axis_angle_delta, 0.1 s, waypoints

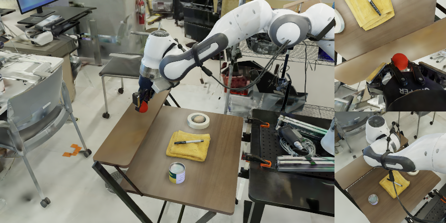R 820 70 192, 25 5 -97, 31 94 13, 44. Camera 393 1059 882, 25 -80 -55, -95 -30 0

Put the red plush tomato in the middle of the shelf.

position: 1.0 -0.6 -3.1; rotation: -0.70 0.40 -0.59 2.1; gripper: 0.4
